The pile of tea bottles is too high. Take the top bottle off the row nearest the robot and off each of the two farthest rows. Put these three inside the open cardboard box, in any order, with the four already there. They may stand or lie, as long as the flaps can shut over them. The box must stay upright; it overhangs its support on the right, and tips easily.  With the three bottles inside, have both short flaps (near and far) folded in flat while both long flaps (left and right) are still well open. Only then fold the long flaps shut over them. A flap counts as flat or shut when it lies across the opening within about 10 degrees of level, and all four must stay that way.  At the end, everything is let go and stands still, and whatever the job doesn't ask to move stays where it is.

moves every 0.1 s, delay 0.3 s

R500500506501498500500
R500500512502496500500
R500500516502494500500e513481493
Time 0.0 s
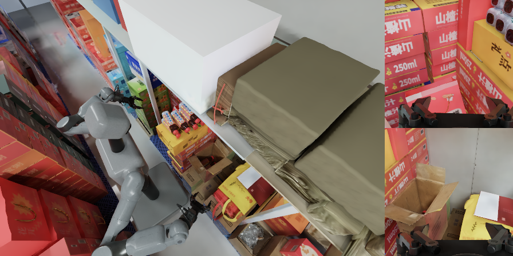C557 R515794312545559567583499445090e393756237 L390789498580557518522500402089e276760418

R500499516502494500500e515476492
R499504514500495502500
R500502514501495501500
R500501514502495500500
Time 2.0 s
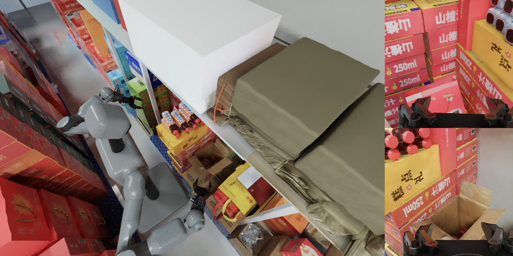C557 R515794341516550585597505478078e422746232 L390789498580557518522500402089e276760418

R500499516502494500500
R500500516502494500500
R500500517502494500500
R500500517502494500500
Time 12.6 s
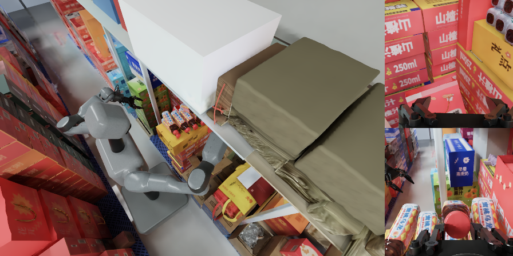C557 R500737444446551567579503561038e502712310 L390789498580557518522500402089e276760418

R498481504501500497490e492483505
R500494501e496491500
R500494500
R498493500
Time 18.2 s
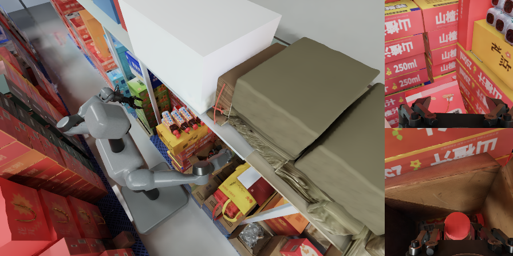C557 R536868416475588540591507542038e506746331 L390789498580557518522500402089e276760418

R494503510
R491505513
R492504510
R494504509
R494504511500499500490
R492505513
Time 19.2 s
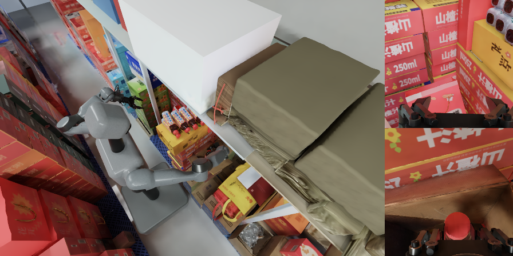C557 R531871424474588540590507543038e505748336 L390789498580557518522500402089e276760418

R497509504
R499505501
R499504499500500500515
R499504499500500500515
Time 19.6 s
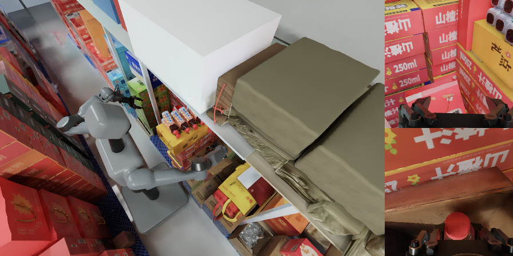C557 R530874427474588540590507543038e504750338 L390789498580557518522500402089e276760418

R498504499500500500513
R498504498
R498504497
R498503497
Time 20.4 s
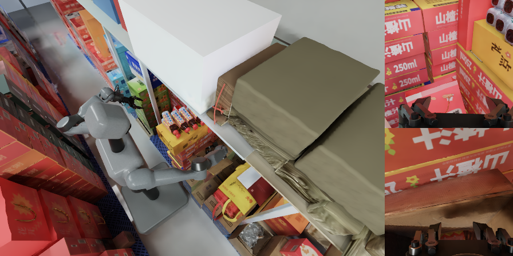C557 R530875427474588540590507543052e505749337 L390789498580557518522500402089e276760418

R514455488
R510453490
R509450492
R507467496
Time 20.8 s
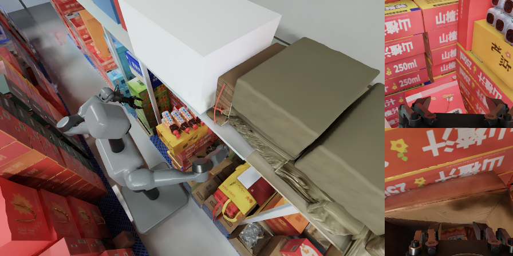C557 R532862423474588540590507543052e506742332 L390789498580557518522500402089e276760418

R505486499
R500499498
hold
R502499498
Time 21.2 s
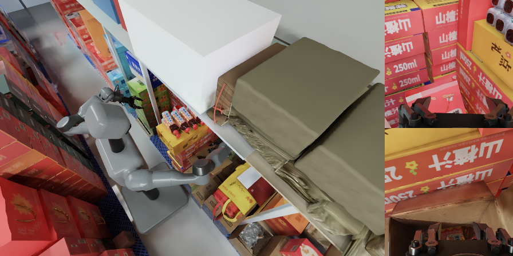C557 R534849421474588540590507543052e507734327 L390789498580557518522500402089e276760418

R502499499
hold
hold
hold
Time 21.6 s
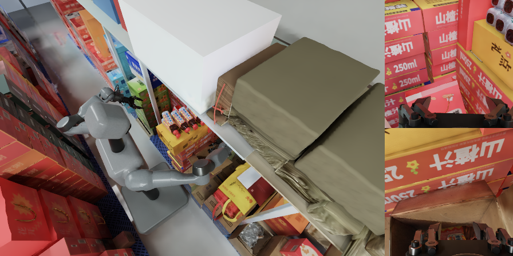C557 R534849421474588540590507543052e507733326 L390789498580557518522500402089e276760418

R499480502507500503500
R497461505514500507500
R500450506518500508500
R500450505518500507500
R498451505518500507505
R498450505518500508505
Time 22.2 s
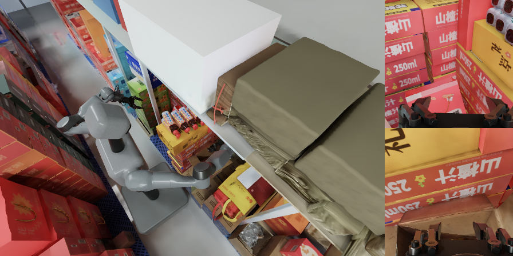C557 R532837422467578553589507546052e507733319 L390789498580557518522500402089e276760418

R498451505517500508505
R499453505517501507500
R498452506516501507500
R495451507515500507500
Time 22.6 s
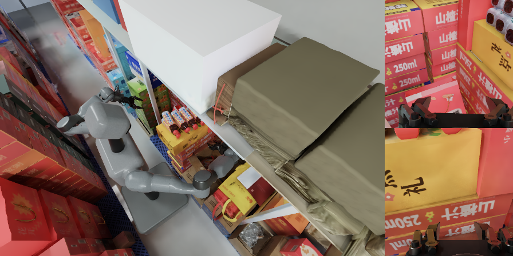C557 R530816425459559570587505548057e506733309 L390789498580557518522500402089e276760418

R493449510513499506500
R492449511512500505500
R491445514511500504500
R490443515510500503500
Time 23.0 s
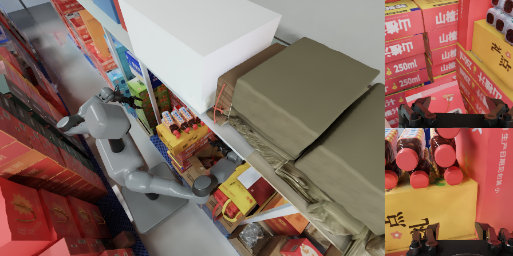C557 R529797428454539580587503549058e506734303 L390789498580557518522500402089e276760418

R489441516509499503500
R489441516508499503500
R493464510505500502500
R497487504
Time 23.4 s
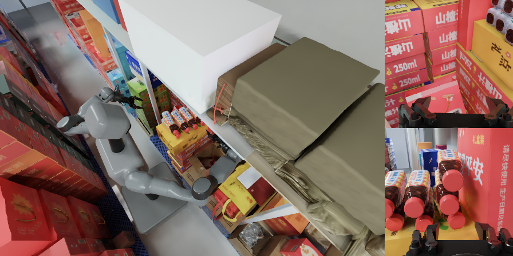C557 R525775434452525584587501549058e505732301 L390789498580557518522500402089e276760418

hold
hold
hold
R497504503506499503500
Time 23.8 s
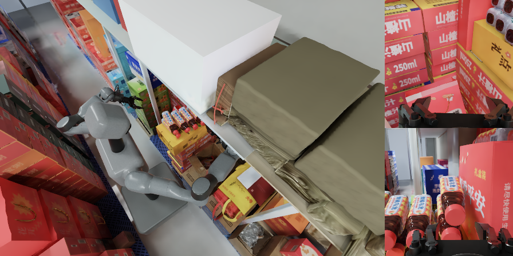C557 R523766436452521585587500549058e505731300 L390789498580557518522500402089e276760418

R493507507511499506500
R494511505506499505500
R494507508
R495499512
R492500514
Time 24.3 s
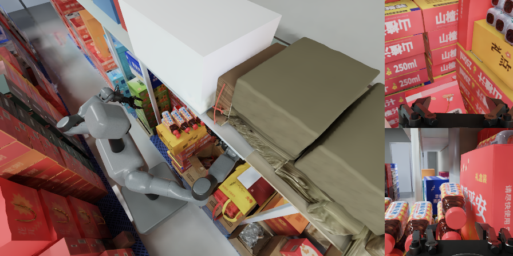C557 R521768437450510586586501551058e505734302 L390789498580557518522500402089e276760418

R491501513
R490501514
R490501514
R489501514
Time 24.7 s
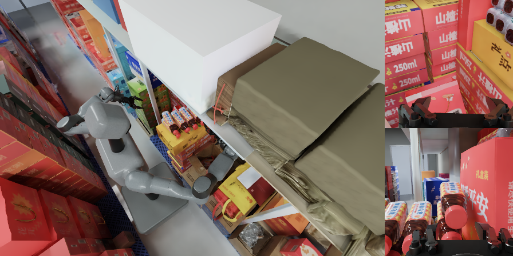C557 R520768442450510586587500550058e506735304 L390789498580557518522500402089e276760418

R490501513
R492501510
R494501508
R497500505500500500460
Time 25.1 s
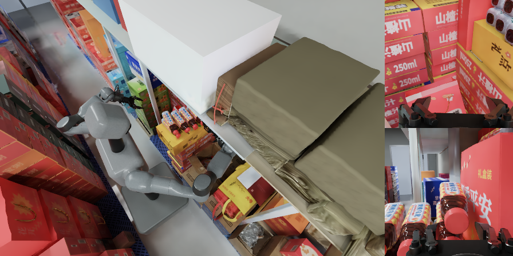C557 R517769447450510586587500550058e506735307 L390789498580557518522500402089e276760418

R498500503500500500460
R498499501500500500460
R498499501500500500463
R498499501500500500463
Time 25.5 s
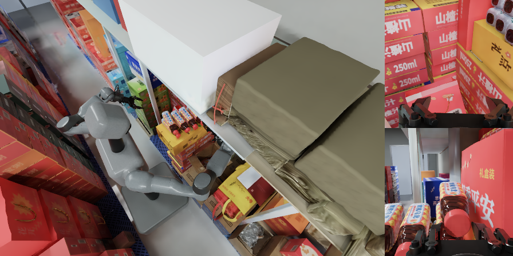C557 R516769448450510586587500550038e506735308 L390789498580557518522500402089e276760418

R499500501500500500463
R498487502496500497490
R497475503492500495490
R497463504491500494490
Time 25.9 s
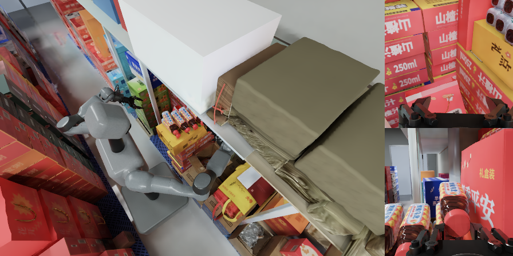C557 R516769449450510586587501550038e506733308 L390789498580557518522500402089e276760418

R498459504492500494490
R499455504492500493490
R500453504491501492490
R501450504491501492490
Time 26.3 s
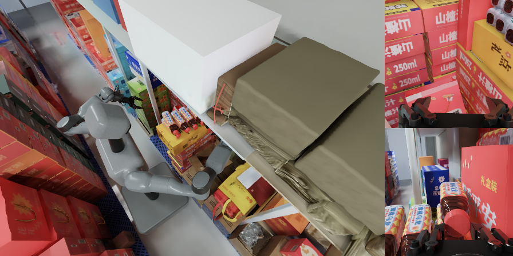C557 R515760450451526584587503550038e505724308 L390789498580557518522500402089e276760418

R501448504492501492490
R501448505492501492490
R500448505491501492490
R500448505491501492490
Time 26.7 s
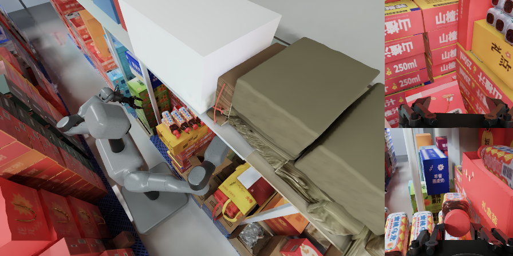C557 R514745450455543578588503548038e501711311 L390789498580557518522500402089e276760418

R500448506491500492490
R501465505496500495490
R501481505
R502494501
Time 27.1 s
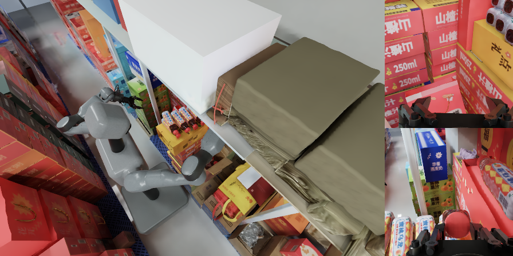C557 R514728450460559570588503548038e497699318 L390789498580557518522500402089e276760418

R501495501
R501494501
R501494501
R501495501
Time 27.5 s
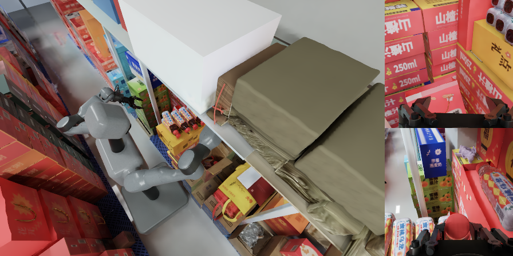C557 R514725451462560570588501548038e494695322 L390789498580557518522500402089e276760418

R500496500
R500497500
R500498500
hold
hold
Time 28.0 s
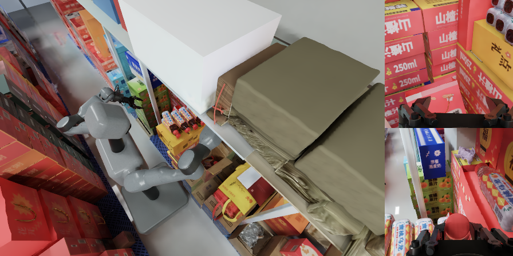C557 R514724452462560570588501547038e494695322 L390789498580557518522500402089e276760418

hold
R506499486499501499490e498496489
R519498451499502497490e493491463
R530501410499503497490e487489433
R531506388500504500490e481495417
R519511395501503503490e480504422
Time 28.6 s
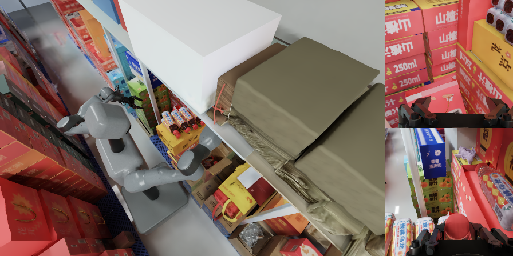C557 R516724445463561570588499548038e492694314 L390789498580557518522500402089e276760418

R507511429501502503490e485507447
R501507469e493505476
R499503492
R499503499
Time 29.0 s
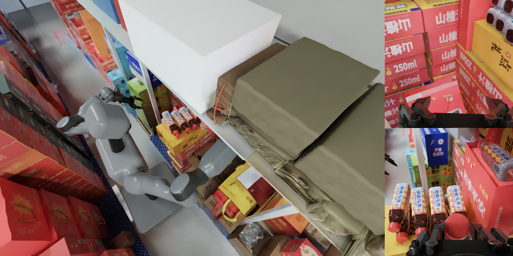C557 R524726407464560572589500545038e487692291 L390789498580557518522500402089e276760418

R500503499
R500503499
R500503499
R500503499
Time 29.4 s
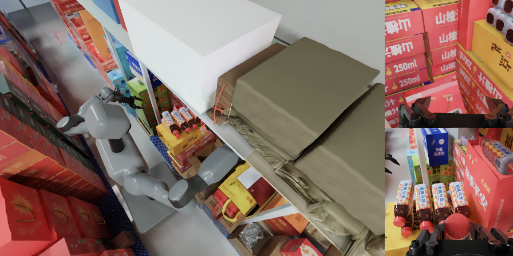C557 R524727405464560572589500545038e486693287 L390789498580557518522500402089e276760418

R499502500
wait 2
R504524502496500499490e505503506
R511583506487499497490e514510517
R510648505477496494490e525520529
R500610501482497497490e518516522
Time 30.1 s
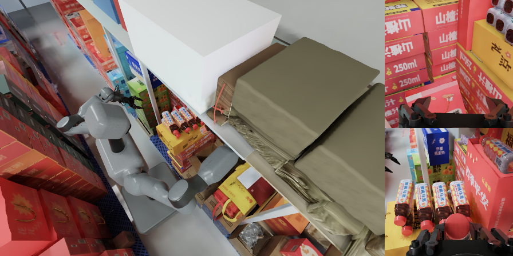C557 R525729405465561571590500544038e488694289 L390789498580557518522500402089e276760418

R487612493483494498490e518519522
R487619491484490494490e519523525
R479613484484491498490e518524523
R482552492493495501490e508512511
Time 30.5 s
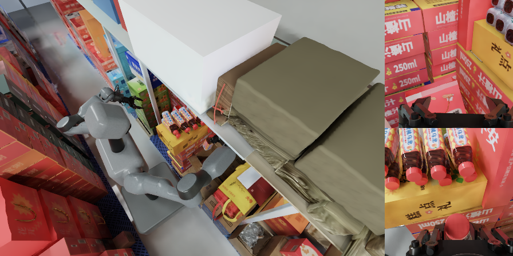C557 R529774406470579553588502547038e494700296 L390789498580557518522500402089e276760418

R495509501
R500499502
hold
hold
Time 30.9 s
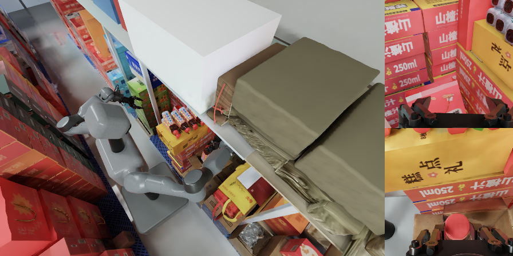C557 R524803402468586539584507553038e498706301 L390789498580557518522500402089e276760418

R501507502e502503505
R506529505e508512512
R510559506e514527521
R508586504499500502490e518540527
R502602502500500503490e518550529
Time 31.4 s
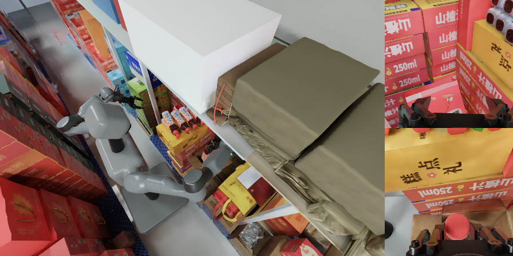C557 R525806403468586540584505554038e500709304 L390789498580557518522500402089e276760418

R495606499e515555528
R488599495499501503490e511554523
R484581493500500503490e506546517
R487552494e503530511
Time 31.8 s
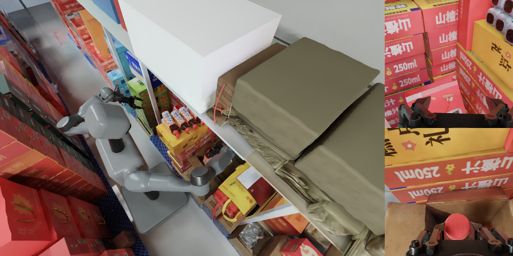C557 R528841406468585542584505554038e505723312 L390789498580557518522500402089e276760418

R493523496e501513505
R499506499
hold
hold
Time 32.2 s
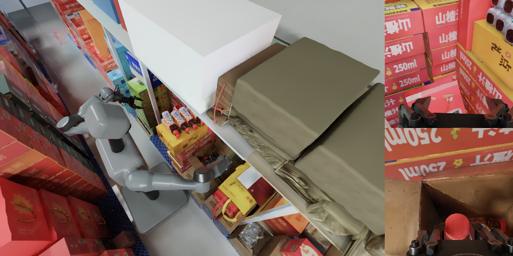C557 R524863404466584542584507554038e507736318 L390789498580557518522500402089e276760418

hold
hold
hold
hold
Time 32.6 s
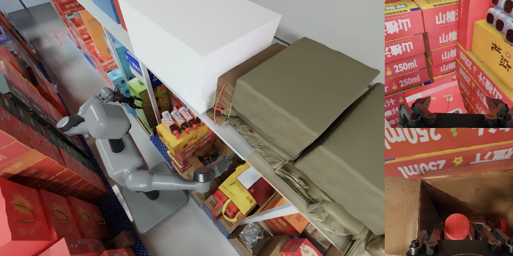C557 R524864404466584542584507554038e507737318 L390789498580557518522500402089e276760418

hold
R496501505
R493503510501500501490
R490503513
R491504511501500501490
R493503510502500501490
R495502505
R496503505
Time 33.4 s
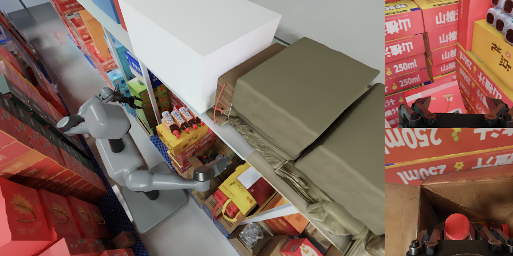C557 R521865408465583543584507554038e507738320 L390789498580557518522500402089e276760418

R497503506
R495503508
R495503506
R496503505500501501490
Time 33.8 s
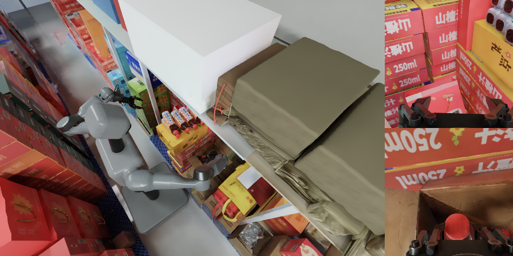C557 R520866410465582544584507554038e507740321 L390789498580557518522500402089e276760418

R496502505
R496503504
R497502504
R497502504501500500490
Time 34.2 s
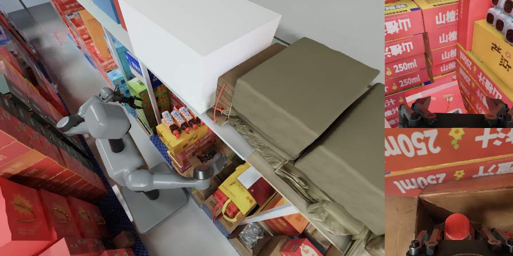C557 R518867413464582544584508554038e507741323 L390789498580557518522500402089e276760418

R497502504
R497501503
R496502503
R496503504
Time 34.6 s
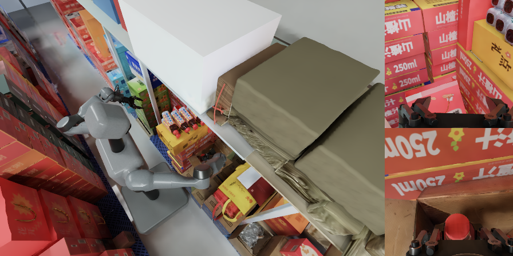C557 R517868414465582545584507553038e507741324 L390789498580557518522500402089e276760418

R496504504
R497504503
R497503503
R497503503
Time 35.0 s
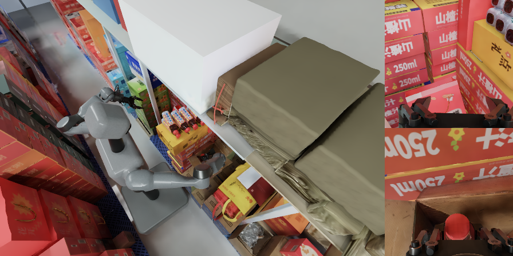C557 R517869415465582545584507554038e507742324 L390789498580557518522500402089e276760418

R497503504
R498502503
R498500502
R498499502
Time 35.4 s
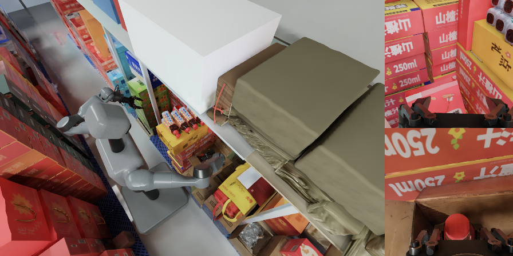C557 R516870416465582545584507554038e507743325 L390789498580557518522500402089e276760418

R498499502
R498499501
R498499501
R499499501
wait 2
R499501501
R499503500
R500503500500500500521
R500503500500500500521
R501502499500500500518
